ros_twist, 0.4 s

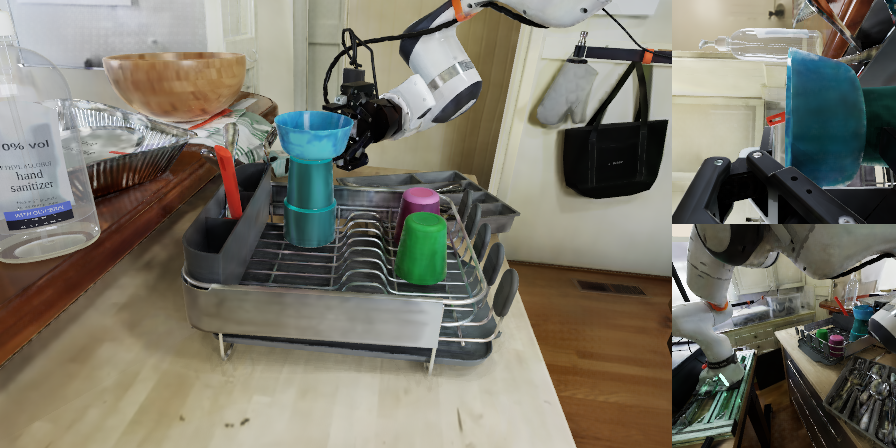R 703 -14 215, 32 95 -1, 2 -1 -100, 75. Camera 422 630 405, 33 -83 -44, -92 -39 4

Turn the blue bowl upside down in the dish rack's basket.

twist: {linear: {x: 0.000, y: 0.000, z: 0.001}, angular: {x: 0.00, y: 0.00, z: 0.00}}
gripper: {position: 0.031}
